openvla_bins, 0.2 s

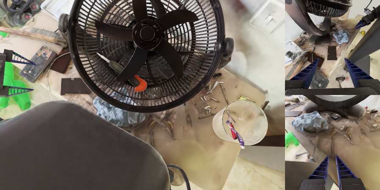R 42 229 817, -8 -61 79, 100 -10 2, 26. L -378 -63 743, 85 9 52, 2 98 -21, 89. Camera 868, 0 -21 -98

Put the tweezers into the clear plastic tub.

128 127 130 128 128 130 51 128 128 128 128 128 128 222
